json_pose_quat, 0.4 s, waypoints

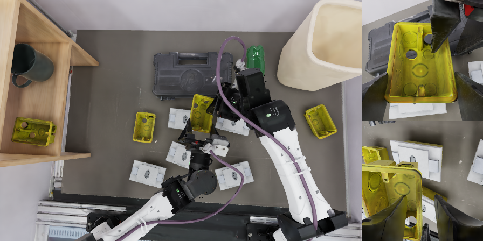R 429 -61 175, 29 46 -84, -13 -85 -51, 35. L 379 -19 191, 98 -11 -16, -15 -95 -29, 75. Camera 314 -1 861, 11 6 -99, 4 -100 -6
{"right": {"position": [0.429, -0.061, 0.175], "rotation": [0.252, -0.955, 0.101, -0.124], "gripper": 0.035}, "left": {"position": [0.379, -0.019, 0.191], "rotation": [0.061, -0.746, 0.153, -0.645], "gripper": 0.075}}

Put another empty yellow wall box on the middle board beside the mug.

{"right": {"position": [0.426, -0.096, 0.210], "rotation": [0.243, -0.956, 0.087, -0.137], "gripper": 0.034}, "left": {"position": [0.380, -0.020, 0.194], "rotation": [0.057, -0.744, 0.150, -0.649], "gripper": 0.034}}
